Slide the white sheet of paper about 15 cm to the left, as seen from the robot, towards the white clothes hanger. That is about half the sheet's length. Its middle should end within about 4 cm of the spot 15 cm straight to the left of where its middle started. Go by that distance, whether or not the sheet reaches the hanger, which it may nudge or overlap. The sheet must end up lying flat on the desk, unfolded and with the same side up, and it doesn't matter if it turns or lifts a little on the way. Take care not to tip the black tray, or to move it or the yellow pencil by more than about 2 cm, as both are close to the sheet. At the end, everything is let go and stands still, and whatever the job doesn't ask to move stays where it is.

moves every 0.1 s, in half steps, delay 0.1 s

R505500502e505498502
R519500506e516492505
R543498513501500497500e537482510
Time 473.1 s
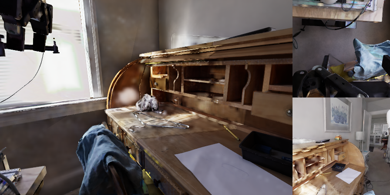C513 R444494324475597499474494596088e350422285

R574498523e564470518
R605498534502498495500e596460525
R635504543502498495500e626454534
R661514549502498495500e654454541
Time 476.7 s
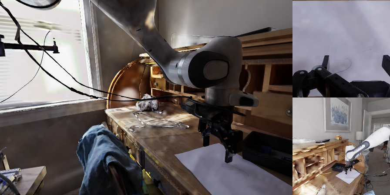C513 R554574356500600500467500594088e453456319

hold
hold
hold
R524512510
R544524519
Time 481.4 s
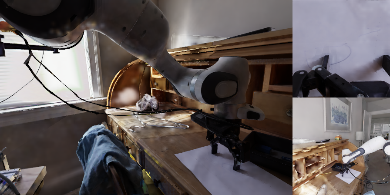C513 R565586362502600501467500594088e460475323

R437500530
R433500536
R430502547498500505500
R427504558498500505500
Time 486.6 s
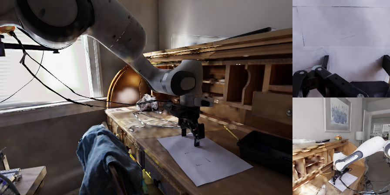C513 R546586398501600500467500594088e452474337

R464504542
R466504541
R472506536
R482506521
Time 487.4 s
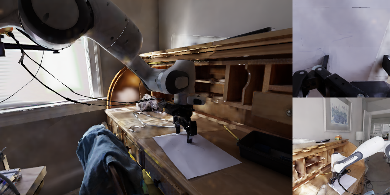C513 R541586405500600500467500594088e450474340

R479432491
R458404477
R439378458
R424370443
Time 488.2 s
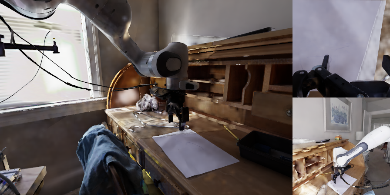C513 R530569402498600499466500594088e444456336

R482474471
R487482475
R487488475
R489496479
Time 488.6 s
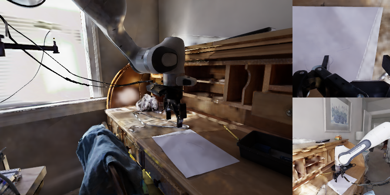C513 R528565400501600501467499594088e441450334

R491502484
R496506493
R500506500
R504504503
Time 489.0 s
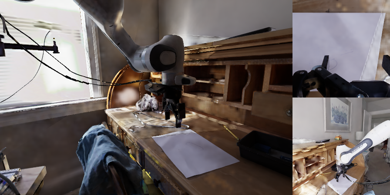C513 R527564397500600500467500594088e440447333

R505502504
R505502504
R505502504
R505502504
R505502504
R505502504
R505502504
R505502504
R505502504
R505504504
R502504504
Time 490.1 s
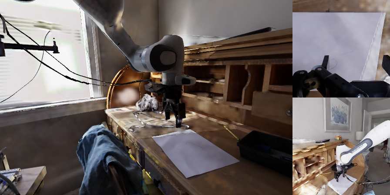C513 R527564397500600500467500594088e440448333

R501504502
hold
hold
hold
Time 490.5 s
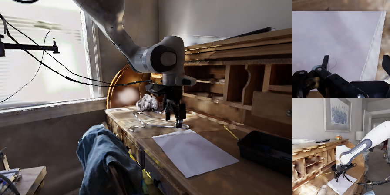C513 R527565398500600500467500594088e440448333

hold
hold
hold
hold
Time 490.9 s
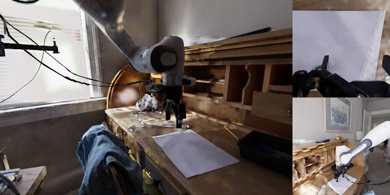C513 R527565398500600500467500594088e440448333

done
